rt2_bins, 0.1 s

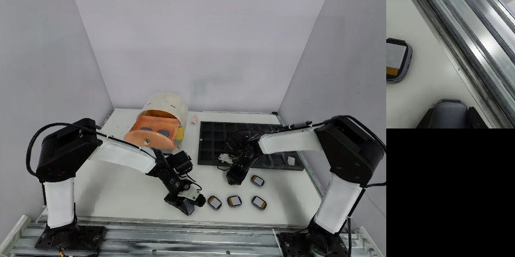R 256 -180 19, 9 15 -98, -85 53 0, 66. L 111 15 26, -33 -48 -81, -84 54 2, 40. Camera -174 2 672, 75 1 -66, 2 -100 2

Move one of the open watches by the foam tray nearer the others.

0 128 128 128 128 128 128 150 129 124 134 122 127 127 162
